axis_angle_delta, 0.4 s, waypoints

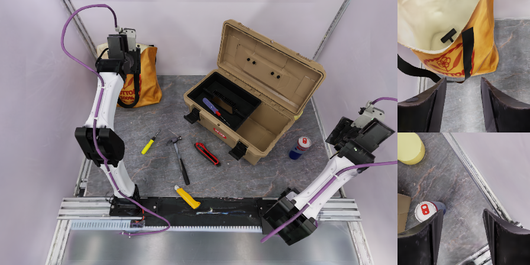R 199 -476 250, 69 -42 -59, -52 -86 -1, 56. L 513 323 302, 82 15 -55, 6 -98 -19, 43. Camera -166 9 954, 49 3 -87, 1 -100 -3

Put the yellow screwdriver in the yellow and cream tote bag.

right position: 0.0 0.1 0.0; rotation: 0.58 -0.63 0.52 0.8; gripper: 5.7
left position: -5.2 -1.9 -5.0; rotation: 0.09 0.90 -0.42 14.0; gripper: 5.1
